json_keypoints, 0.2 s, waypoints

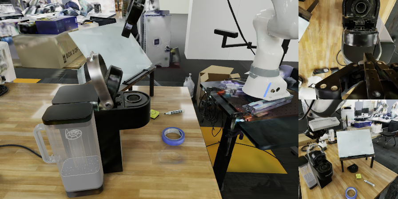R 671 221 487, 38 -2 -93, 2 100 -2, 2. Camera 703 781 590, -15 -86 -49, -99 17 1
{"arm": {"points": [625.5, 223.3, 597.6, 670.6, 209.9, 486.7, 671.0, 231.6, 486.4]}}

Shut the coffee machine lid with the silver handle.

{"arm": {"points": [664.1, 225.5, 595.5, 710.9, 212.7, 485.2, 711.7, 234.6, 485.2]}}
